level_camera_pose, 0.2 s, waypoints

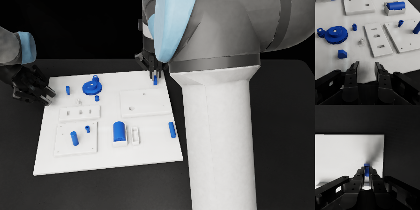R 0 650 803, -1 100 0, 99 0 12, 8. L -323 655 700, 70 71 -9, -13 0 -99, 30. Camera 697, 1 70 71, 100 -1 0
R500663451499600500599500512008 L419664425570571491487500401030

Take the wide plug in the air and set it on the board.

R500662451500600500599500513004
